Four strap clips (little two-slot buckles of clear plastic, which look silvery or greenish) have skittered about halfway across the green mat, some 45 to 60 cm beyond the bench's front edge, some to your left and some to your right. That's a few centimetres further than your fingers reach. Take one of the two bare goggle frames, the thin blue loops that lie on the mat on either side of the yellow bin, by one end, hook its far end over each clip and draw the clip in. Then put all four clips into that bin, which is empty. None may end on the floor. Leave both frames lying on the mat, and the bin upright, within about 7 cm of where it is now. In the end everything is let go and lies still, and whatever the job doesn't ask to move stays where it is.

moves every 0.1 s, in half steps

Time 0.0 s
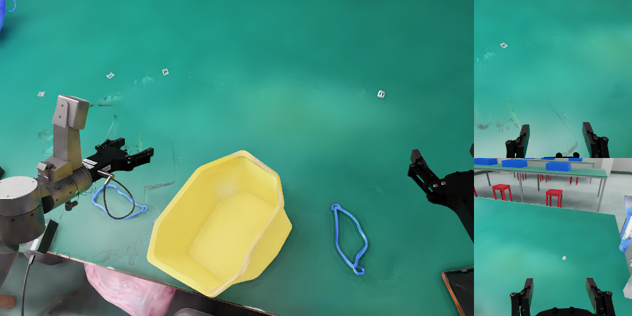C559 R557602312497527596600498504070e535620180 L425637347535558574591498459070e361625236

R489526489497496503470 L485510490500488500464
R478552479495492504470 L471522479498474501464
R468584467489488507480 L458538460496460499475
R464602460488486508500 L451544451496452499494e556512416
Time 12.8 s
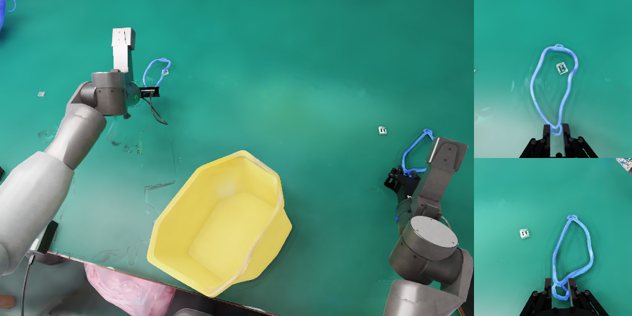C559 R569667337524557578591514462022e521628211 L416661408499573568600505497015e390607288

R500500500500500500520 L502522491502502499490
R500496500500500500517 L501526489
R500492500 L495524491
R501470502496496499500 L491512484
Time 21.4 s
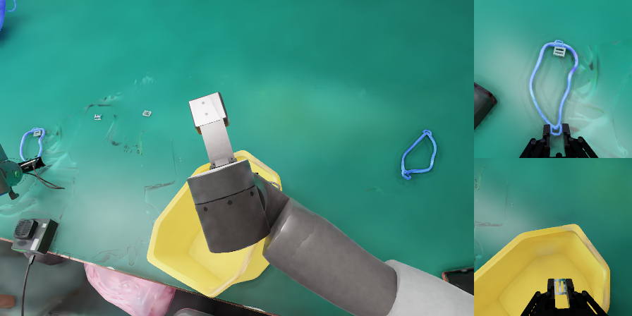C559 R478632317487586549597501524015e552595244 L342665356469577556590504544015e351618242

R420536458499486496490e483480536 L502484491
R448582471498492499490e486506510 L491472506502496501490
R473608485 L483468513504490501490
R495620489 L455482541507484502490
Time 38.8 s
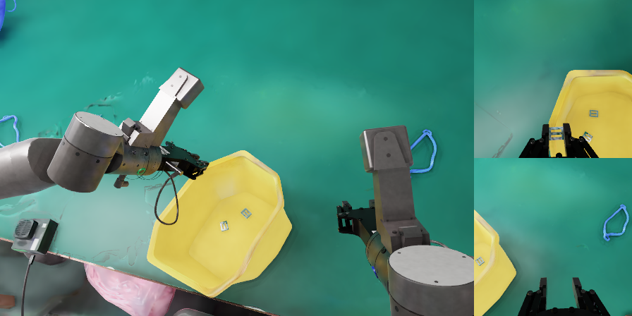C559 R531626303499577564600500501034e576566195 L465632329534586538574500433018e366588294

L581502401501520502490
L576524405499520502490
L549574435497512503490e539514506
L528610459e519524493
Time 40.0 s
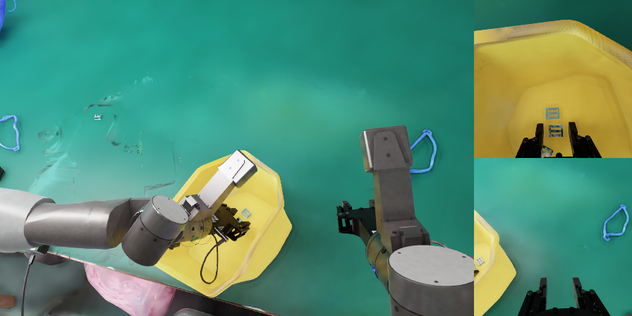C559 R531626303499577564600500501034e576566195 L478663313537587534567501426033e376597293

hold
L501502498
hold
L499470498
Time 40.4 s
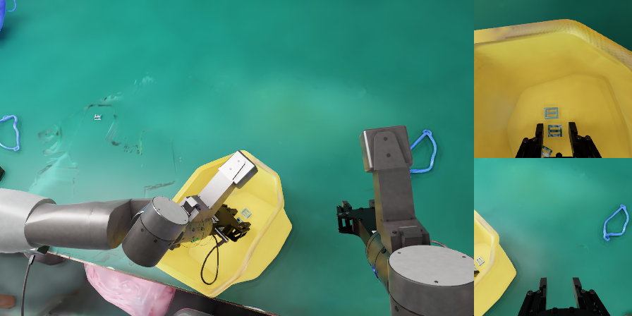C559 R531626303499577564600500501034e576566195 L478662312536587533567501426033e376596294

L500440500
L504394507
L503370510
L493370521
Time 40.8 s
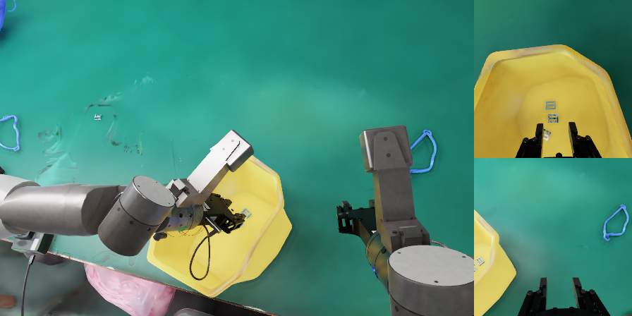C559 R531626303499577564600500501034e576566195 L477644312536588532567500426033e375590297

L479382531e474416528
L445422556505488496500e448420514
L420450580508478498500
L401488585504474499500
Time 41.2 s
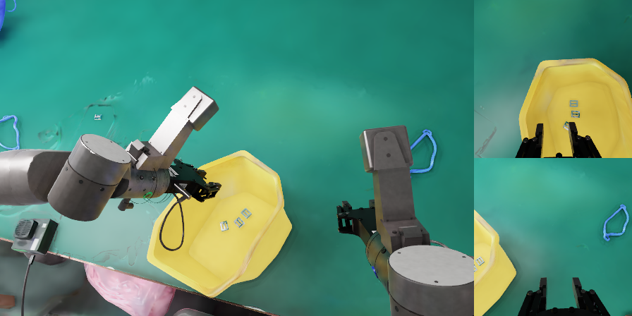C559 R531626303499577564600500501034e576566195 L466631323534586538573501432033e365578298

L399502586504476499500
L393518585504476499500e422478463
L394524583504476499500e429480461
L390530582502476499500
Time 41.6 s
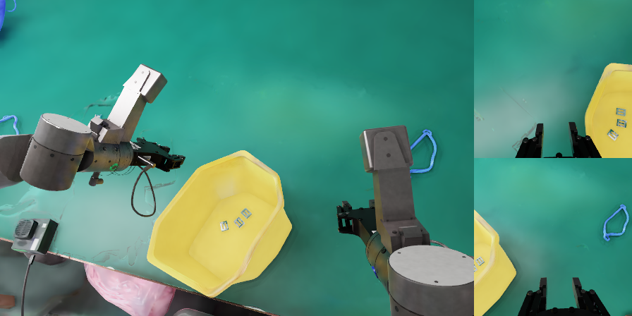C559 R531626303499577564600500501034e576566195 L446634339529585545583501444033e351575291

L391536579502476499500
L391540577502474499500
L392540577502474499500
L392542577502476499500
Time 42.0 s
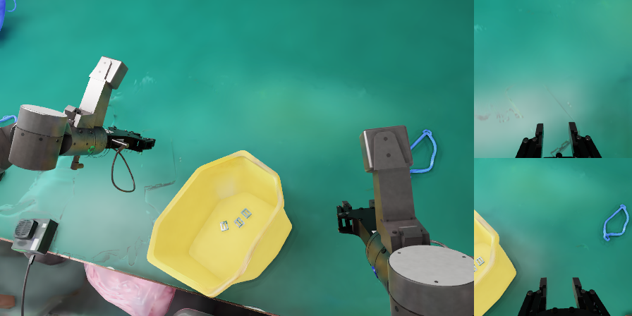C559 R531626303499577564600500501034e576566195 L425641355522583551591501459033e343574284

L391542577500476500500
L390542576500476500500
L391540577502476499500e489516484
L390544576502474499500e497520488
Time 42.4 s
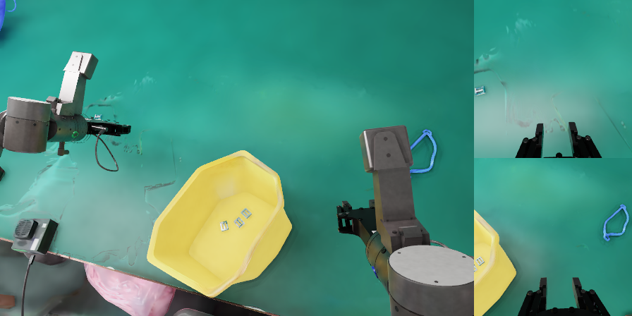C559 R531626303499577564600500501034e576566195 L404649370514582555596501474033e340575281

L391546573502474499500
L396544574502476499500
L398546575502476499500
L410542564502478499500
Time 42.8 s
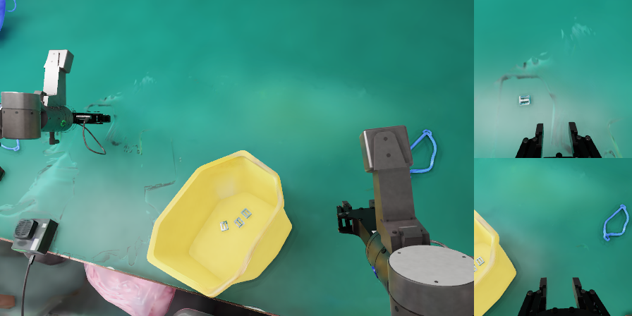C559 R531626303499577564600500501034e576566195 L384658385505581558599501490033e342578282

L422540555502482499500
L446528538500488500500
L463518525500492500500
L487506512
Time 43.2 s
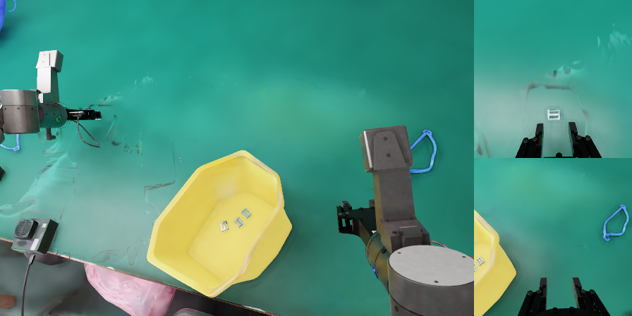C559 R531626303499577564600500501034e576566195 L375663392501581559600501498033e345580284

L495502504
hold
hold
L501514512
L502530522
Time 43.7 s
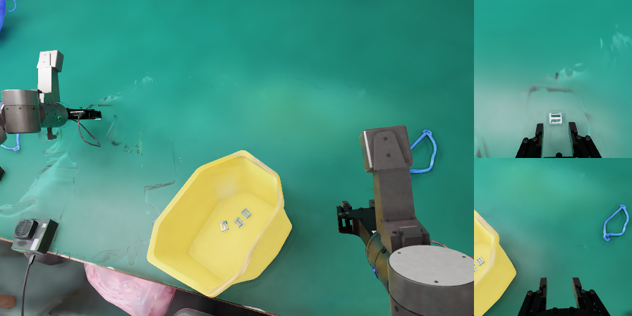C559 R531626303499577564600500501034e576566195 L374664394501581559600500497033e347581285

L502530522
L498522517
L497514513
L499510511
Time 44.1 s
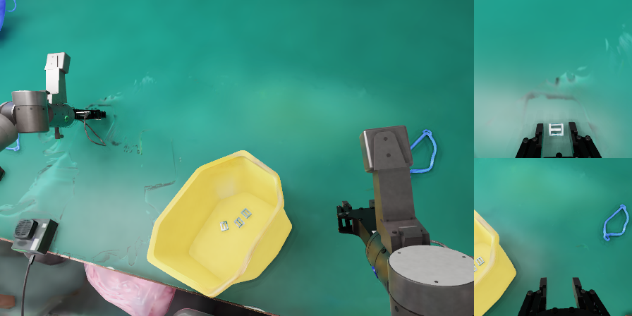C559 R531626303499577564600500501034e576566195 L374669397501581559600500498033e351583288

L500506506500498500467
L500504500498500501467
L498502499498500501479
L498502499500500500483
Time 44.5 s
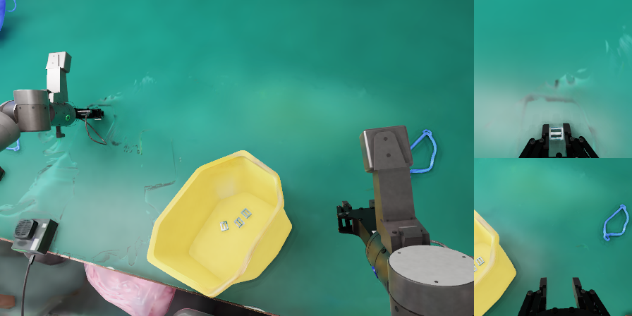C559 R531626303499577564600500501034e576566195 L375669398501581559600500498018e352584288

L498502499500500500483
L499502498500500500483
L499484496
L501466496
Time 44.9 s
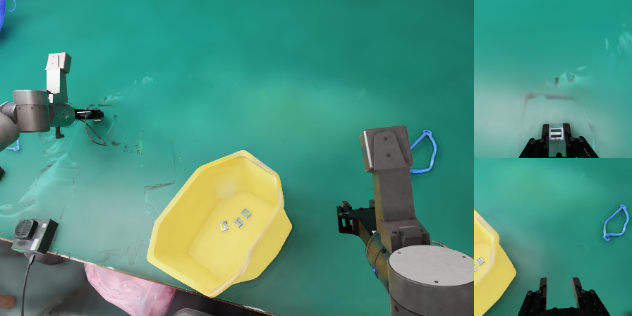C559 R531626303499577564600500501034e576566195 L375668396501581558600501498018e351583288

L511442493
L523428492
L517450495
L509476504
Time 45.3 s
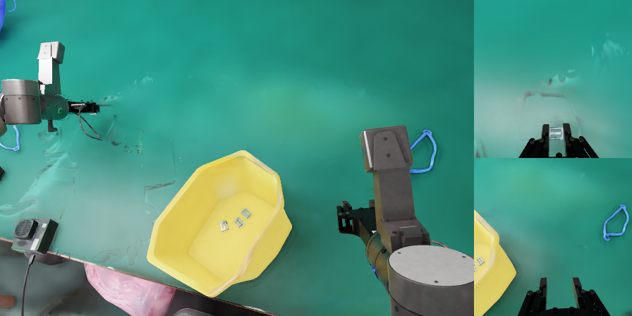C559 R531626303499577564600500501034e576566195 L377659395501581558600501498018e347580286

L499492504
L501494504
L501494504
L501494504
L501494504
L501496502
hold
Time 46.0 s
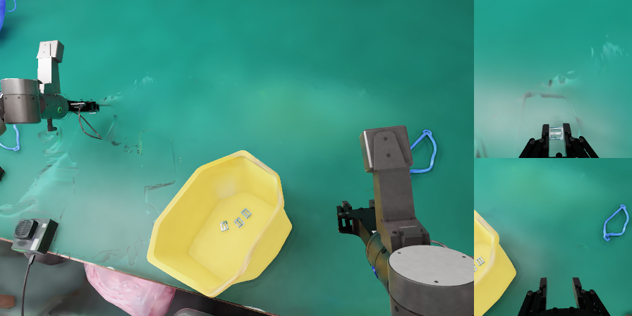C559 R531626303499577564600500501034e576566195 L377659395501581559600500498018e347579286

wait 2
L522492482498506501490
L545484461498512501490
L576472436498522501490
L592468419498528501490
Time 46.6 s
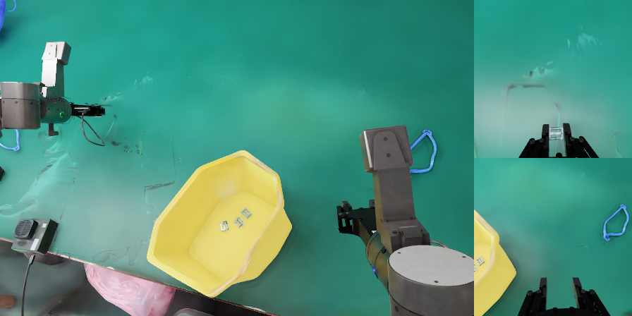C559 R531626303499577564600500501034e576566195 L387654386506581558599501488018e343578283

L600468411496530501490
L599470409497528503490
L600466411499528502490
L602464412498530501490
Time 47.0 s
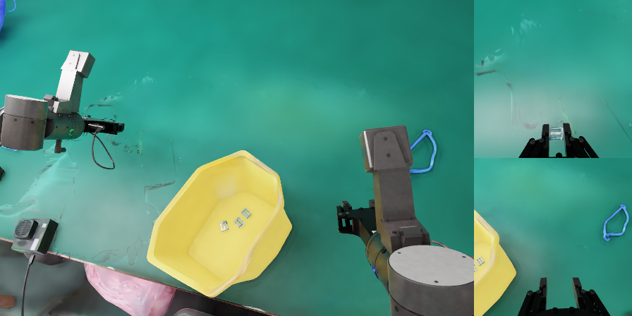C559 R531626303499577564600500501034e576566195 L405648371515583555596502471018e340576280

L599464413496530501490e499510496
L599462413496530501490e506514500
L604466411498530499490
L602468410498530501490
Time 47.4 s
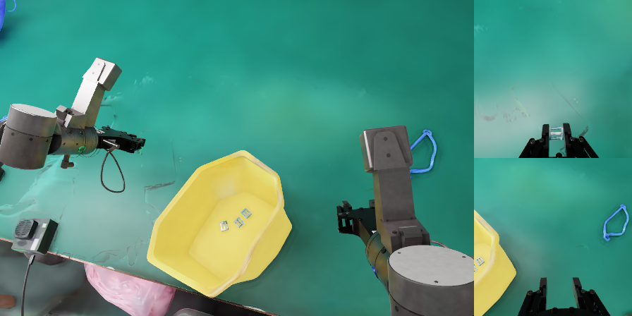C559 R531626303499577564600500501034e576566195 L426640351525584548587502451018e341577281

L602466410498530501490
L602464412498530501490
L602468410498530501490
L604472410498530501490
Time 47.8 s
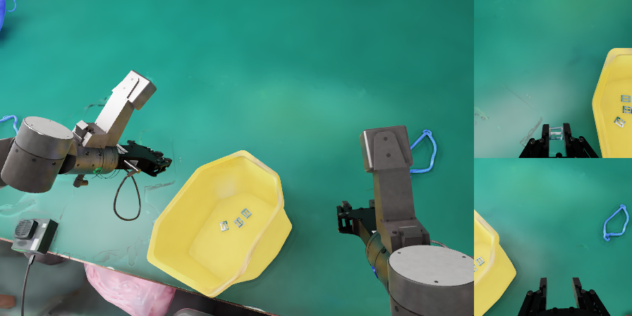C559 R531626303499577564600500501034e576566195 L446634334533585541576502435018e348579287

L604480410496530501490
L606484409498530501490
L603490408499530502490
L605494405496530501490
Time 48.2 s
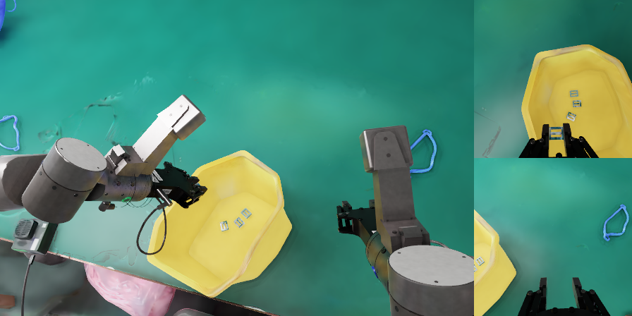C559 R531626303499577564600500501034e576566195 L466631316540586532561501421018e361581295

L592518419498528501490
L575542432499524502490e564504522
L545588451497514503490e538524504
L523614477
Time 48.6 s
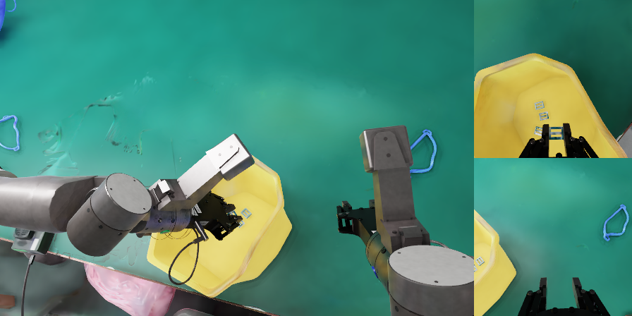C559 R531626303499577564600500501034e576566195 L480640306544586527550502414018e373585298

L502628483
L498620484
L495590489
L495566489
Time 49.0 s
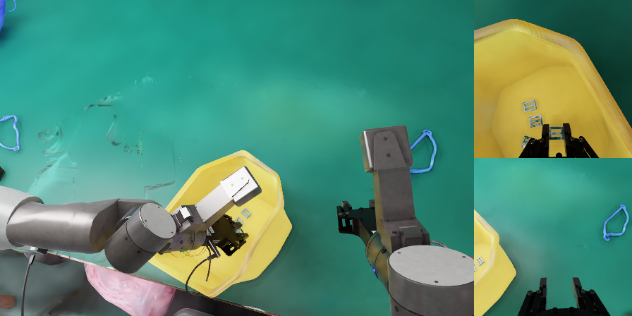C559 R531626303499577564600500501034e576566195 L480660305543586526550501414018e373593295

L498532492498500501517
L498514492498500501517
L501504496498502501514
L501504496
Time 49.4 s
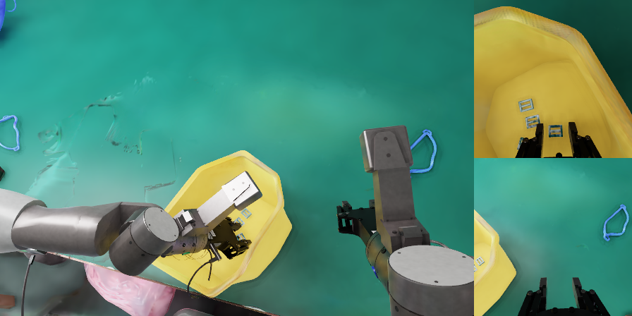C559 R531626303499577564600500501034e576566195 L479663304543587525550500413033e373594294

L501504498e500510494
Le500510494
hold
L500472500
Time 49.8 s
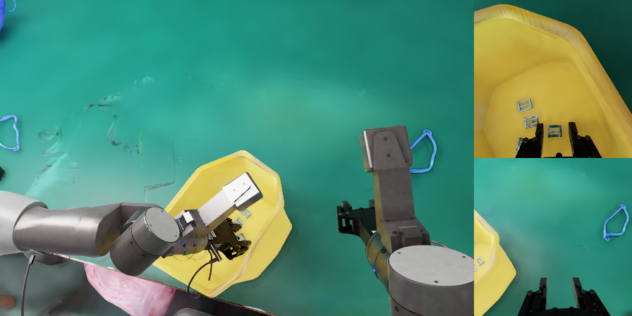C559 R531626303499577564600500501034e576566195 L479663304543587525550500413033e373594294

L500446500
L504404505
L502382506
L497370513
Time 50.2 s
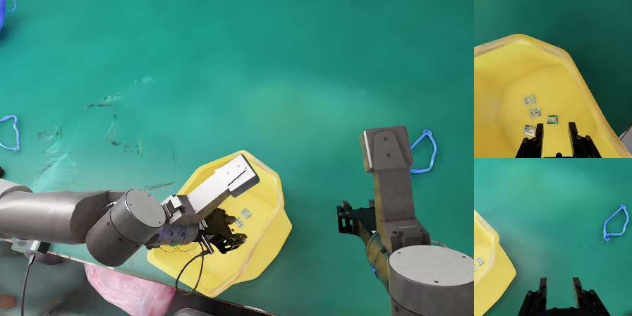C559 R531626303499577564600500501034e576566195 L479648303542588523550499413033e373590296

L491372519
L471400531
L459426538505500496500
L459460532e452442499
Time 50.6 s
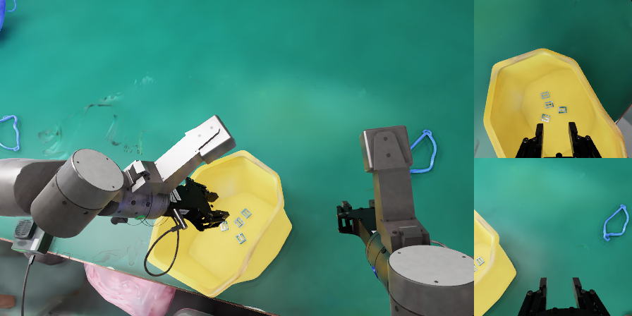C559 R531626303499577564600500501034e576566195 L473628307543587524550499413033e367579298

L471476522e465448499
L481490515
L493498506
hold
